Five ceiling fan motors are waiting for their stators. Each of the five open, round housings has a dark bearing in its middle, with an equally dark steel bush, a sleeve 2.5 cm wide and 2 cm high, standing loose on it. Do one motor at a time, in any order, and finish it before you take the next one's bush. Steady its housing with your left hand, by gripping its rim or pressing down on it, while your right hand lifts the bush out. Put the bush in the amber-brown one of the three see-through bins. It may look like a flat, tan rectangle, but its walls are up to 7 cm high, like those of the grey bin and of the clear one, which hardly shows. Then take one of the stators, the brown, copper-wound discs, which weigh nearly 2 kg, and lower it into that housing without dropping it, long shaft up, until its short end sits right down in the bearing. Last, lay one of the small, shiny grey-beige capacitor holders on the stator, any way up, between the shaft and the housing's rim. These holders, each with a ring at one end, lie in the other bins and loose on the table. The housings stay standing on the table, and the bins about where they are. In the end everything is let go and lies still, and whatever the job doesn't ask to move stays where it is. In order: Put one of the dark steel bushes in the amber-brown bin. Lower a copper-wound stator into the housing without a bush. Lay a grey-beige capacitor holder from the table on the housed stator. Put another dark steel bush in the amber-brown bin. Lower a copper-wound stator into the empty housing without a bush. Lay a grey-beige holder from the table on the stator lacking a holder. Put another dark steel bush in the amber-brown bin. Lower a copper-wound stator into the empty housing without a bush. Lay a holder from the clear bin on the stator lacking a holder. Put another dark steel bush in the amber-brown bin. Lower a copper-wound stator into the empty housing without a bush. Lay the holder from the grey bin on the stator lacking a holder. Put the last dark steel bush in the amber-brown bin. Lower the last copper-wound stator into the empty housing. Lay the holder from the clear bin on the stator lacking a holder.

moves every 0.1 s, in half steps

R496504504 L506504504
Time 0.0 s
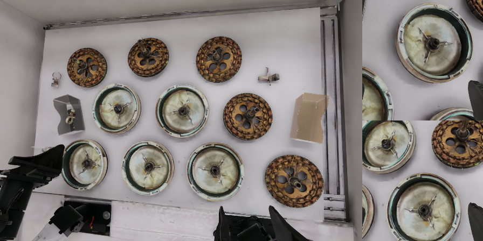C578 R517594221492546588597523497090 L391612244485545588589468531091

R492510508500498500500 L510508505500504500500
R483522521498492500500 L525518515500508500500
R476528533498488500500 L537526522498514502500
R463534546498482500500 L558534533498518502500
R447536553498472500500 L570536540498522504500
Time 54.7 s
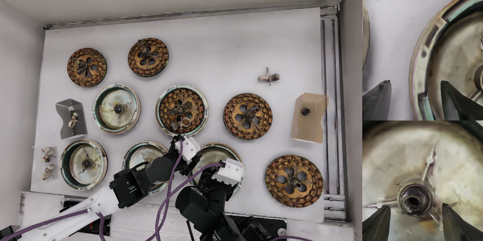C578 R502663225513577562594510468045 L485661243566560544564485424043

R493520510 L508502506504500494500
R492514508 L506504504
R492512508 L504502504
R492512508 L504502502
R494510506
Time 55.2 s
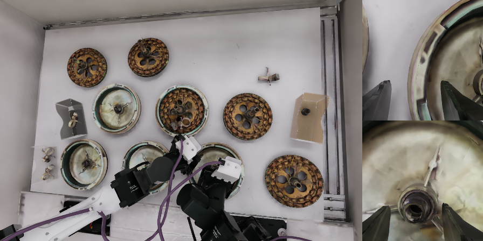C578 R501666226512577562594511468045 L486661244568559545564485424043

R496508504 L502504500
R494504504 L498506498
R496504502 L496508498
R496504502 L494508496
R498504502 L494510496
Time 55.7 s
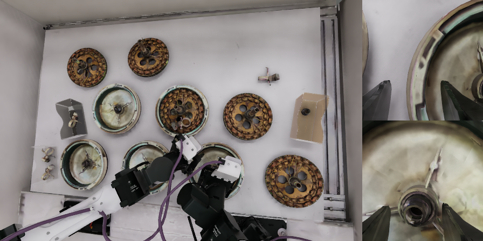C578 R501666226512577562594511468045 L487661244568557545563484424043

R498502502500500502460 L494508496498500504460
R498500502500500500460 L496502498498500502460
R496498502502500502467 L498502498498500502472
R486494505502500506478 L496502498498500502485
R488494505502502506478 L498502498498500502485
R488494505502502506478 L496502498498500502485
R488494505502502506490 L498502498
R488494505502502506490
R488494505502502506490
R488494505502502506490
R488494505502500506490
R488494505502500506490
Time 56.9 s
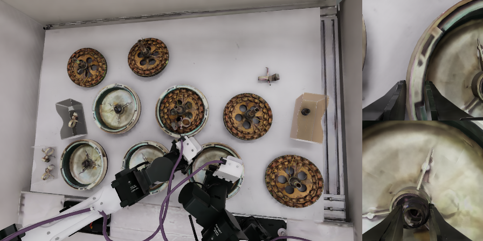C578 R503667226514578562594509468023 L487661244569557545563484424016

R488494505502500506490
R488494505502500506490
R488494505
R490494505
R490494505
R490486505
R490480505
R488460505
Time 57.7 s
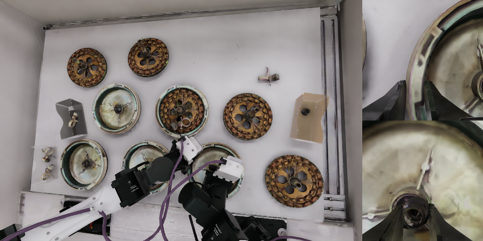C578 R503667226514578562594509467023 L487661244568558544563485424016

R490440505
R496420508502504504490
R511412509504506502490
R555434509493520490490
R587456509485534485490
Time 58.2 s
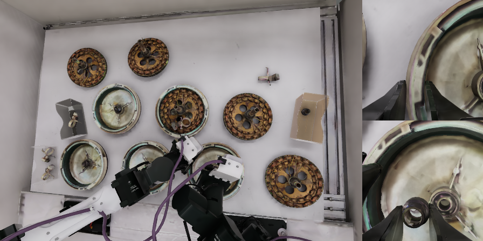C578 R499653231509576565591520463023 L487661244568558544563485424016

R609470516479544483490
R611478516475546485490
R609486514473546488490
R605488512473546490490
R601490510474542494490
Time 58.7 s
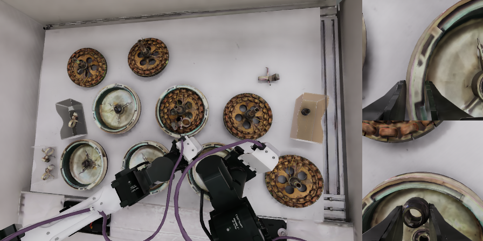C578 R517649239530581551573515433023 L487661244568558544563485424016

R599490510474542496490
R597490512474540498490
R595492511474538500490
R591492511474534501490 L498494500500500500525
R591494509474534501490 L498488500500500500525
